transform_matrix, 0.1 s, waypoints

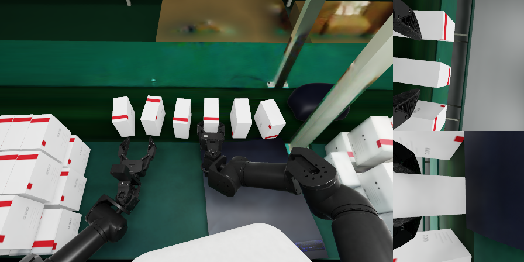R 645 -41 76, 90 -2 -43, 2 100 0, 59. L 553 250 109, 100 -2 -2, -2 -100 8, 83. Camera 152 17 856, 50 0 -87, 1 -100 0
right matrix: -0.430 0.021 0.902 0.645 0.007 1.000 -0.020 -0.041 -0.903 -0.003 -0.430 0.076; gripper: 0.059
left matrix: 0.026 -0.022 0.999 0.553 0.076 -0.997 -0.024 0.250 0.997 0.076 -0.024 0.109; gripper: 0.083

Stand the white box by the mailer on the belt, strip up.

right matrix: -0.423 0.022 0.906 0.644 0.008 1.000 -0.020 -0.042 -0.906 -0.001 -0.423 0.073; gripper: 0.049
left matrix: 0.027 -0.023 0.999 0.554 0.074 -0.997 -0.025 0.250 0.997 0.075 -0.026 0.109; gripper: 0.084
